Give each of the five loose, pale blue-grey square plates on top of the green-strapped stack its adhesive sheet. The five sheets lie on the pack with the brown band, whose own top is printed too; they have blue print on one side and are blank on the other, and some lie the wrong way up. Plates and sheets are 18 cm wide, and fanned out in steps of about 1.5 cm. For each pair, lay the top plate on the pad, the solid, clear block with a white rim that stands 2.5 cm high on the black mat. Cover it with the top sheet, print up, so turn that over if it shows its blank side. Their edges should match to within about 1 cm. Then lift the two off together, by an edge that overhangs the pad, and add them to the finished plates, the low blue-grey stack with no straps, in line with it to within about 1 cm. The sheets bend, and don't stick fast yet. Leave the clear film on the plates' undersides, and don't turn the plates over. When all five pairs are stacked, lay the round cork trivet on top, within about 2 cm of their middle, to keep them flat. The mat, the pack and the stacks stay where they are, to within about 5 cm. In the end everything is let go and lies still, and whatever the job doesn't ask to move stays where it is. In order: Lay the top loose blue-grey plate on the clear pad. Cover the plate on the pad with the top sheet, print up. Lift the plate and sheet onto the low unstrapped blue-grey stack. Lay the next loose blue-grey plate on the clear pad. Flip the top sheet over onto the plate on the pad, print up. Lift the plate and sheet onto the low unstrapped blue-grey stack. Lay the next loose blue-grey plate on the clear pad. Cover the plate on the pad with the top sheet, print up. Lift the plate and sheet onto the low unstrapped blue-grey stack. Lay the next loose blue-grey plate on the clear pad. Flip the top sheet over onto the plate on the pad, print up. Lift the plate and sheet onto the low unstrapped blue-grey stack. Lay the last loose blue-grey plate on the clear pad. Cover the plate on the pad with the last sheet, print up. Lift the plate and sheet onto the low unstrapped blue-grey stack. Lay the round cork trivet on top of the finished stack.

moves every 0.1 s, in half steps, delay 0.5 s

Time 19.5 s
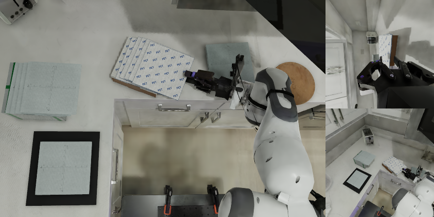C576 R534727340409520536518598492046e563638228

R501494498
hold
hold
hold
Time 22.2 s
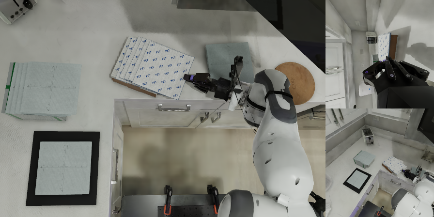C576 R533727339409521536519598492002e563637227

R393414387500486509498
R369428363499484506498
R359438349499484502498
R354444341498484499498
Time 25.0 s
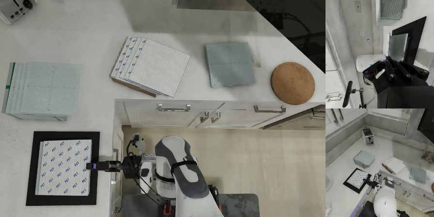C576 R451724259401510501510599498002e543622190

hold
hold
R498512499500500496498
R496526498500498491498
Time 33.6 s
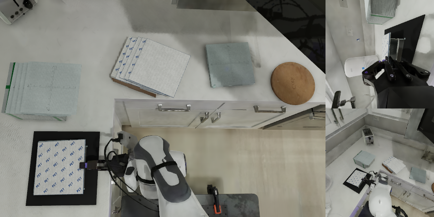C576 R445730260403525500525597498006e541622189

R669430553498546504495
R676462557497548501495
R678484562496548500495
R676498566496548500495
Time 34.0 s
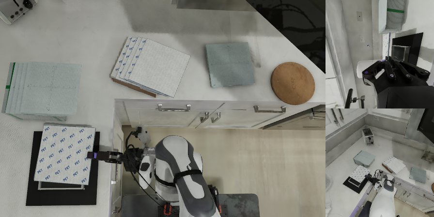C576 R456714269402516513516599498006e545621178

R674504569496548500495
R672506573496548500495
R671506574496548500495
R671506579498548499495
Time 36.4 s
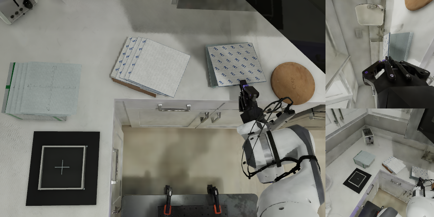C576 R585719333489522597501597478006e556623196

hold
hold
hold
hold
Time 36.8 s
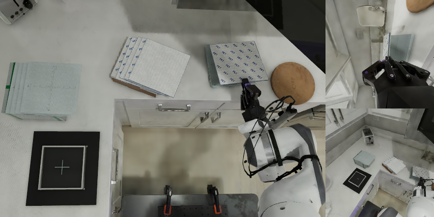C576 R586718334490522597501598478006e556623196

R497514505
R495528513498502499495
R492552523496504500495
R488572535493504501495
R485578540493504501495
R484574542493502501495
R488554535
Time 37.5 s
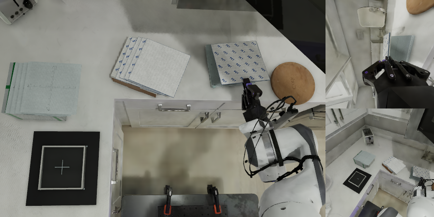C576 R587717334491521597502598479006e557623196

R490532527
R492514519
R492504514
R492502511
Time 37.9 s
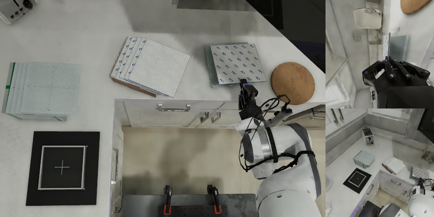C576 R587724336495523597501597477006e558624201

R491504509
R493514505487500500517
R495522504471500498517
R498530504451500498515
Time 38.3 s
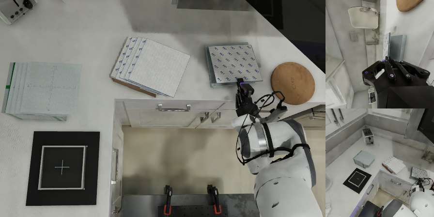C576 R587730339495526597501597474006e559626207

R499532506439500499506
R502528508438500501500
R506528510444502499500
R509524509462504500500
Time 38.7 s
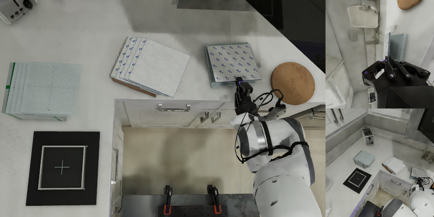C576 R586731340495528596502596472011e559627208

R511520506477506501500
R512516502488506501500
R515510497493504501500
R514504487
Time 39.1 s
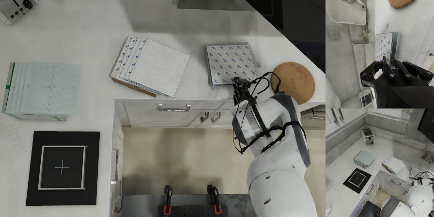C576 R584735340494554584504584447022e557627210

R513500475
R502494462499500502500
R492490448501496503500
R452470442505484503500
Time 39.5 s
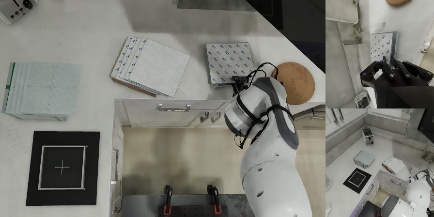C576 R584738341495563577504577437022e556628214

R414450440510472503500
R360426447514454503500
R323410450518442505500
R297404451519434508500
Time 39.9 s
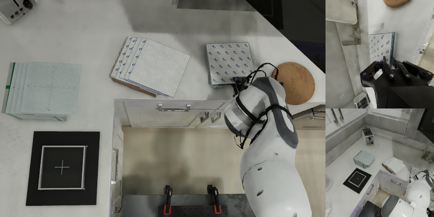C576 R584739340495564576504576436022e556628213

R289404449518432510500
R287414448517432511524
R289424449516432513524
R286444450513430514521
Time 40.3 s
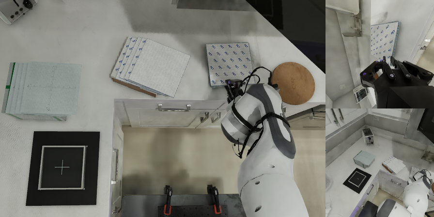C576 R573733336485561577512579440022e554625206

R287462453512430516512
R285478456509428516500
R285486464509428516500
R287496474511426517500
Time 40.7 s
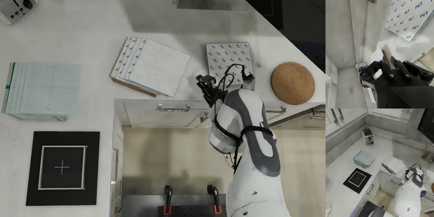C576 R541719334456552573528585456030e550622195

R287504482511426517500
R290518489508426518500
R293528493506428519500
R308534498506438519500
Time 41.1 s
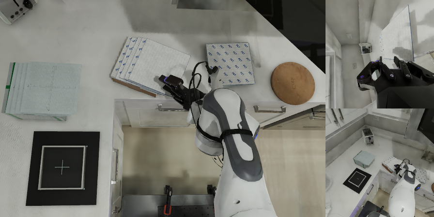C576 R508712328429543556533590473047e548622194

R324536502503448520500
R354530505502464517500
R381522506501476514500
R417512507501484510500
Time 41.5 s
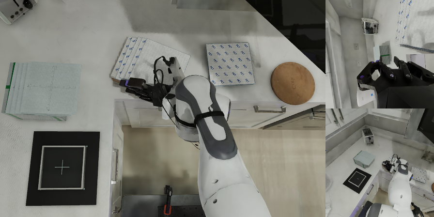C576 R475711324410534528532594489047e546625206

R443502505502490508500
R469496506502494505500
R486494504
R497496501
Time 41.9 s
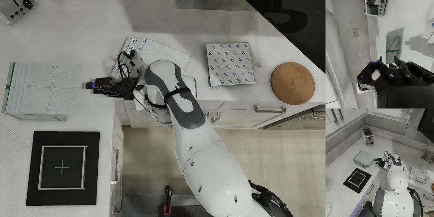C576 R449716323404526506526596497046e542633223

hold
R500498496
R500498496
R500498496
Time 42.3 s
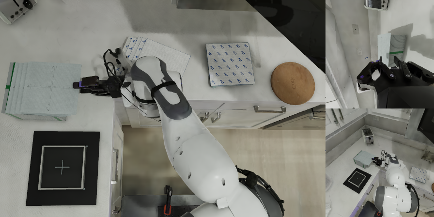C576 R440717324403523502523597498046e540637229

R500498496
hold
hold
hold
hold
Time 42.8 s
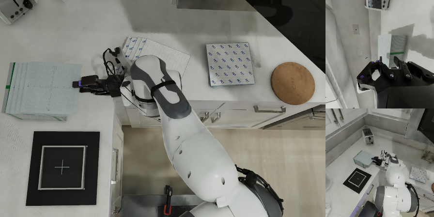C576 R439717324403523502523597498046e540638229

hold
R504500502500500500460
R504500502500500500460
R504500502500500500460
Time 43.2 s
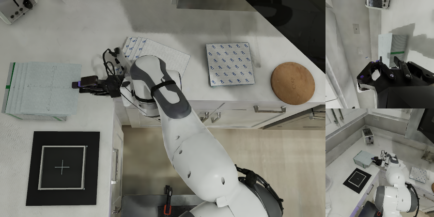C576 R439717324403522501522597499046e540638229

R502500501500500500467
R500500500501500498476
R500500500501500498485
R500500500501500498495
R501502498501500498495
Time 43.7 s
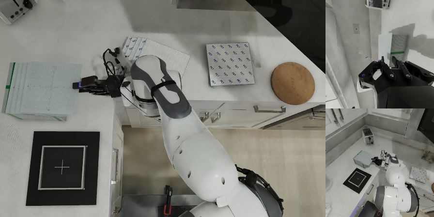C576 R439717324403522501522597499029e540638229

R501502498500500500495
hold
hold
hold
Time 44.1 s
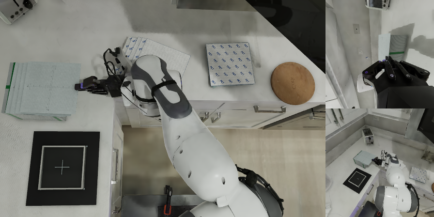C576 R439717324403522501522597499005e540638229

hold
R499484497501500503495
R500466496501500507495
R502442480501500512495
R505420466500502516495
R513418425501502514496
R522426384500502509496
R530444339
R538458312499504497497
R545476295501506494497
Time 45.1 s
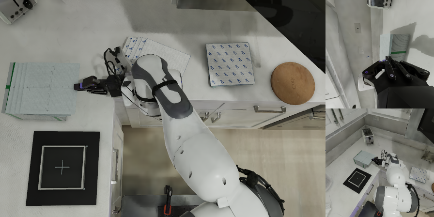C576 R439715323402521500521598499004e540638229

R548488289500506491497
R550520302500506491497
R547548316501508494497
R542582343501508494497
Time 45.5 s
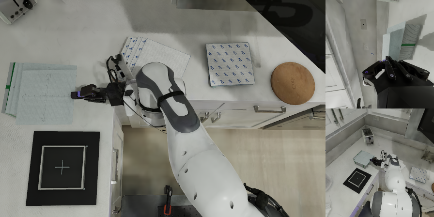C576 R440705310401514498514599500003e541631217

R536606362500506496497
R527606392
R521596416
R511560449
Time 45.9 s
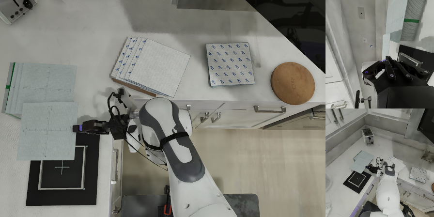C576 R444704286402517497518598500003e542623197

R503530474
R496508491
R495498497
R495496497
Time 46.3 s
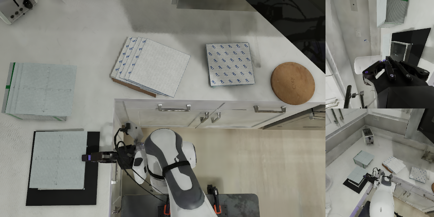C576 R449720264402521498521598499003e542621185

R495498497
R497500496
hold
hold
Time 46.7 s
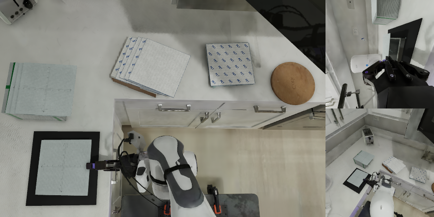C576 R451726259402521499521598499003e542622186

hold
hold
hold
R497508501502500496497
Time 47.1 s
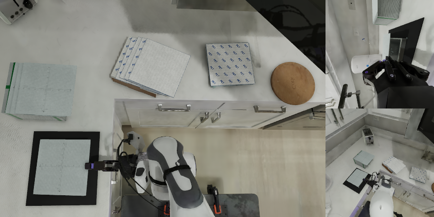C576 R450725259402520500520598499003e542622186

R493520501
R486536501500498491497
R483552502500496487497
R483558507499496481497
R483558511500496479497
R485552515499498472517
R490552515501498464517
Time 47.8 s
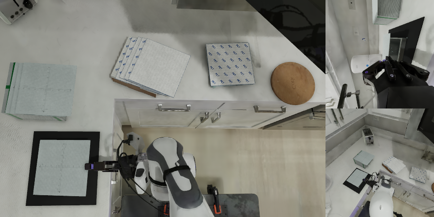C576 R450726258402520500520598500003e542622186

R493554510499498456515
R492544507497498455506
R493528508497498467500
R496512512498500478500
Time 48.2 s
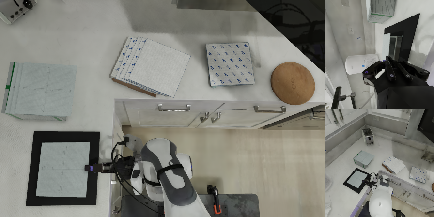C576 R448732258404527499527596500004e541622188

R501504512498500487500
R502502513498500492500
R510502510497500494500
R518502512497502494500
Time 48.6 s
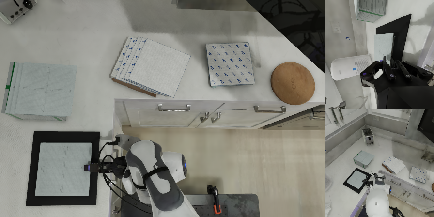C576 R448739258410544499544590501020e540622188

R531496514
R546492516
R564482525501502498500
R577470530504502502500
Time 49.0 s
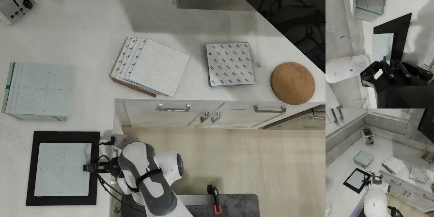C576 R447740257412548498548588502020e539622188

R593454550516496504500
R607442567531492505500
R620440585559480505500
R628442596583470506500
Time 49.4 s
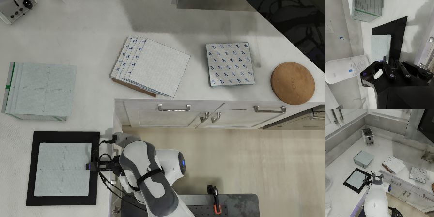C576 R449740259413550498549587502020e539622187

R629448602603458503500
R628452608616452499500
R628456612625448495526
R626460616629448492526
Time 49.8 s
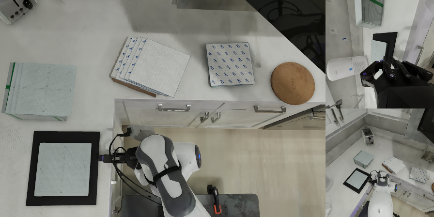C576 R460736266413550501550586508020e542621183

R625466618629448488522
R626470620631448484513
R628474621630450482505
R627476623630450477500
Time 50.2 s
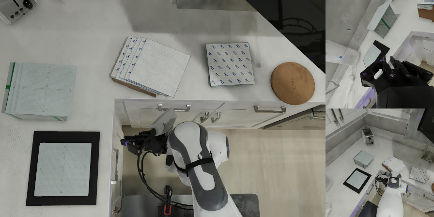C576 R482726282412546511543567561022e546621182

R629484622630452475500
R629492622629454472500
R628516621628456469500
R626538620625458466500
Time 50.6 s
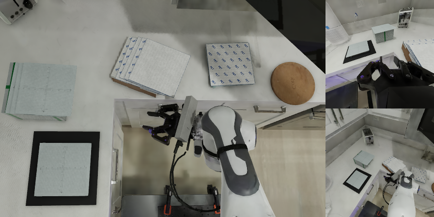C576 R500719298412542521526508596046e549621188

R611564614616462467500
R596578609605466470500
R557574597581474480500
R524566586563480489500
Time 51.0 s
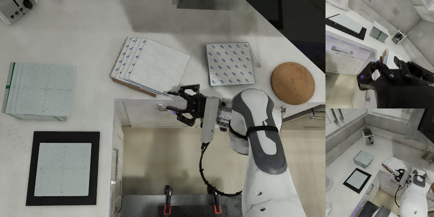C576 R519714315412538529502442582046e554623198

R491546568541486495500
R471530555525490500500
R466516541515494501500
R471510532508498502500
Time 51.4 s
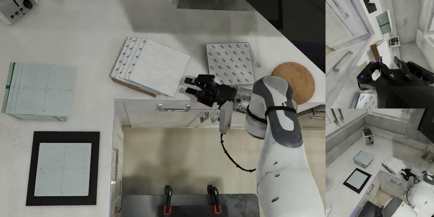C576 R534720329413535535478409536046e559628212

R485510524
R499514518
R508516515
R510518515
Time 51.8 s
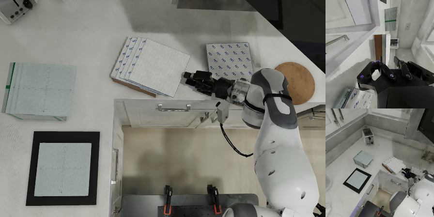C576 R533727338412531536473405515046e562634222

R510518515
R509516512
R507512508
R506506506
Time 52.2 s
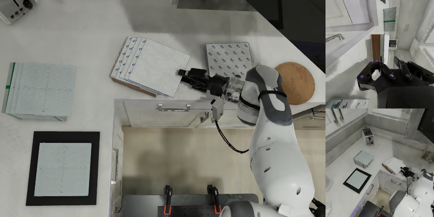C576 R529726339411529536474404513046e561635224

R504502502
R504498500
R503496499
R501496498
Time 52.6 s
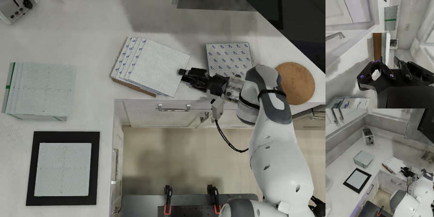C576 R529728341412529536473404512046e562635225

R499498497
R499498497
R499498497
R499498497
